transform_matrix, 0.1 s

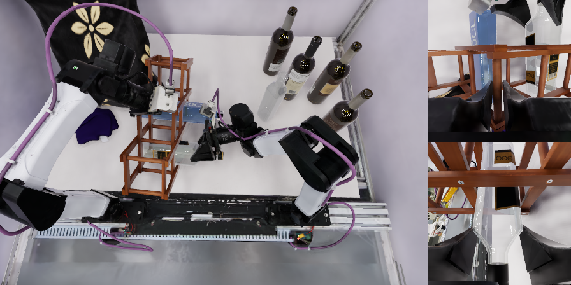R 192 41 90, -17 97 -20, 70 -3 -71, 66. L 281 138 219, 11 -59 -80, -97 11 -21, 12. Camera -32 -23 830, 33 0 -94, 1 -100 0
right matrix: 0.694 0.700 -0.166 0.192 0.259 -0.028 0.965 0.041 0.671 -0.713 -0.201 0.090; gripper: 0.066
left matrix: -0.212 -0.971 0.108 0.281 -0.797 0.107 -0.595 0.138 0.566 -0.212 -0.797 0.219; gripper: 0.012

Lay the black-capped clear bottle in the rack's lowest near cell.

right matrix: 0.655 0.753 -0.066 0.211 0.172 -0.063 0.983 0.062 0.736 -0.655 -0.171 0.097; gripper: 0.025
left matrix: -0.212 -0.971 0.109 0.281 -0.797 0.107 -0.594 0.138 0.565 -0.212 -0.797 0.219; gripper: 0.000
